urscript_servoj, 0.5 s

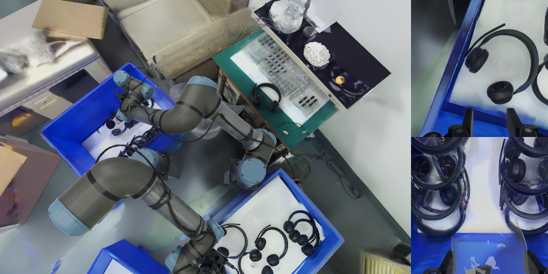R joints -20 -143 -70 -58 87 287, 400 416 -57, 3 -2 -100, 61 80 0, 76. L joints 142 -102 -113 -50 100 -104, -400 -115 110, 9 -19 -98, -42 -90 14, 40. Camera -88 -43 1135, 24 2 -97, 10 -99 0
servoj([-0.3537, -2.5016, -1.2178, -1.0197, 1.5181, 5.0096]) # right
rq_move(35) # right
servoj([2.4704, -1.7888, -1.9654, -0.8756, 1.7387, -1.8110]) # left
rq_move(140) # left

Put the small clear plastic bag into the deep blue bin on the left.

servoj([-0.3535, -2.7523, -1.1808, -0.8079, 1.5180, 5.0082]) # right
rq_move(150) # right
servoj([2.6295, -1.9395, -1.8784, -0.8457, 1.6523, -1.9845]) # left
rq_move(139) # left
